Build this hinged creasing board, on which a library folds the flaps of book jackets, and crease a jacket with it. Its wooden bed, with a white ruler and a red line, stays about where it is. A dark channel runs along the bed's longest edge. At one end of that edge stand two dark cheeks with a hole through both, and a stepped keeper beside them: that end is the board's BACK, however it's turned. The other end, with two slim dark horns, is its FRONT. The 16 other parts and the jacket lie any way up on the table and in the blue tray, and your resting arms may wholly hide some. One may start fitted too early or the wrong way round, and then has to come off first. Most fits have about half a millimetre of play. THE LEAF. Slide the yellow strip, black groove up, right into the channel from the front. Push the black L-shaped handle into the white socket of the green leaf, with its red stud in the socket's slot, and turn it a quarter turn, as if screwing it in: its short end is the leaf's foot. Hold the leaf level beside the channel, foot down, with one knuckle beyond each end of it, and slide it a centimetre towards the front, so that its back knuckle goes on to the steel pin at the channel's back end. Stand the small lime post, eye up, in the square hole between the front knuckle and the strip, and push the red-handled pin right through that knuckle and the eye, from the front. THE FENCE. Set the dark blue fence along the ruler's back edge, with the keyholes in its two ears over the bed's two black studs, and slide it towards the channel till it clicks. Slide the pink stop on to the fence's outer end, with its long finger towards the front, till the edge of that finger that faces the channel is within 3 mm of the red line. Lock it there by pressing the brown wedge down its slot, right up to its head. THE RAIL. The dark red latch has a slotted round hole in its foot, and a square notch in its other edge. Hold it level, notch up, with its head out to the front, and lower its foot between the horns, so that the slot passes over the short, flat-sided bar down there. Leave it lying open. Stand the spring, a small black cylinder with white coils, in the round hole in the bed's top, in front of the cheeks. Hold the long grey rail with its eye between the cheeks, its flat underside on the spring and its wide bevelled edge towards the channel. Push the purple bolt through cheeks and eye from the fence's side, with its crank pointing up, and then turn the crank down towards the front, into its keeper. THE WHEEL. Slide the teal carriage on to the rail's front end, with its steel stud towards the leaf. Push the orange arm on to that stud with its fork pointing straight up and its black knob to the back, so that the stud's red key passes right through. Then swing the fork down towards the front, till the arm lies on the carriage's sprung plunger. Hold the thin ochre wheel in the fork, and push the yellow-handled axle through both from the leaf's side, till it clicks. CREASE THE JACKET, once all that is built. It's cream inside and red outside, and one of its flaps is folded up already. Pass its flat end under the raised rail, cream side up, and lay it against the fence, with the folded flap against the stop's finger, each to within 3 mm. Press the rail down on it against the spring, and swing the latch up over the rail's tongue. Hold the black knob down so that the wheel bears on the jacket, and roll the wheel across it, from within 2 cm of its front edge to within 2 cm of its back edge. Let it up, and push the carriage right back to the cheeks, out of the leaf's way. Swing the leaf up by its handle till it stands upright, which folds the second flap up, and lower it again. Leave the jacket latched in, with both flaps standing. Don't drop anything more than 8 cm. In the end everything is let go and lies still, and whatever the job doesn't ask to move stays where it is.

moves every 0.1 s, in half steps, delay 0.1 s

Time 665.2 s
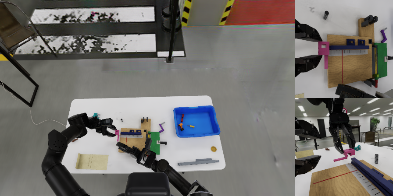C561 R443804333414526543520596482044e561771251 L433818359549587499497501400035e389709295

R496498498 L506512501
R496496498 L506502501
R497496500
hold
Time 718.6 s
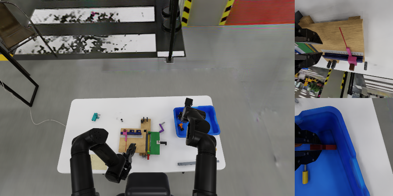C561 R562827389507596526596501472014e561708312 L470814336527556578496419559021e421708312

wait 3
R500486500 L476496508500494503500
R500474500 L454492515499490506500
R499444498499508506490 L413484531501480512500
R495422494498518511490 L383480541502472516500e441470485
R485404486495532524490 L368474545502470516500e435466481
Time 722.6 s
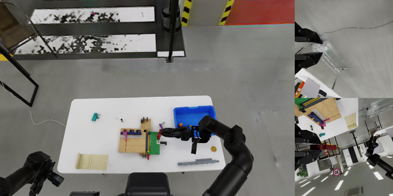C561 R516767342401508511497407537014e598699295 L334788254462573443485435426021e366674243

R479504466449532519490e541512459 L592568453511442482500
R481506465450534517490e543510455 L604568469508442481500
R480504467452536519490 L610564477504444479500
R476508465450534517490 L618562491503446478500
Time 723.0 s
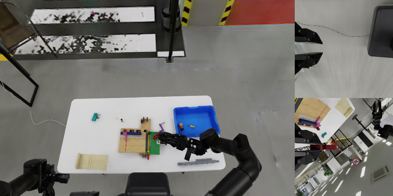C561 R511767337406503534522427565014e605701288 L355802245499580440510441420021e365680241

R476508465449534516490 L620558499501448479500
R476510465450534513490 L624552511499452478500
R476510465450536513490e521506469 L626546517497454480500
R475512467451536512490e518512474 L628538526494456479500
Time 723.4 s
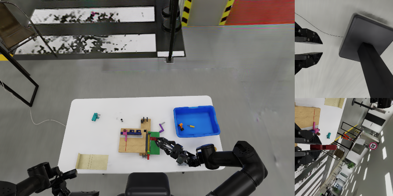C561 R507770332418510556547456577014e609701284 L381814246533578447529438427021e363690242

R473514465451536512490 L626532530491458479500
R471516465452536509490 L626528540490462477500
R468522461452536506490 L625522543487464477500
R465524461451534505490 L627514552484466479500
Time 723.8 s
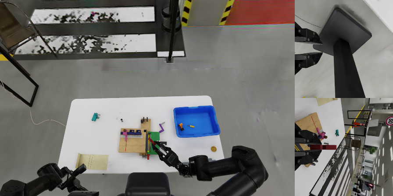C561 R503775327435528571570486570014e609704283 L407820252560567456538427443021e363703244

R465528461450534503490 L625508556483468480500
R465534464452534499490 L626502563481472482500
R464538462452534496490e442546546 L623500563477474483500
R462542463454534495490e434552545 L623494570475476484500
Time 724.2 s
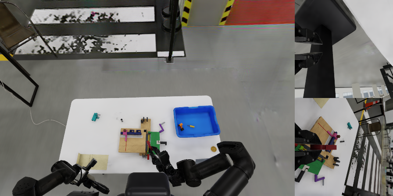C561 R499783321457555571587507548014e600709292 L434821263577551462538415463021e366718248

R462546463452534493490 L618490573472478486500
R462556466452532489490 L612488585470480493500e555592543
R464560469453532488490 L606488593466482498500e568590554
R465566471455532484490 L576488583474486499500
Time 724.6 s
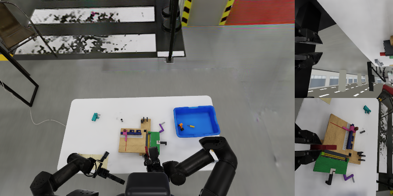C561 R494795313479581554597511521014e585718301 L457820277586537465536407490021e375735256

R467574470454530479490 L545494566482492503500
R471570479464524485490 L516500538492496503500
R478566487474518489490 L506496518
R491550494487510492490e462506509 L497500502
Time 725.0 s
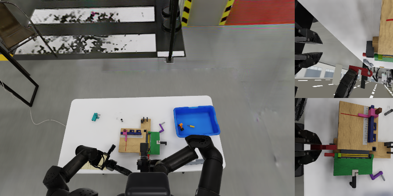C561 R488810308499595530600502500014e570725305 L466818287588534465536407502021e383744264

R494532499e473492511
R504514505
R507506502
hold
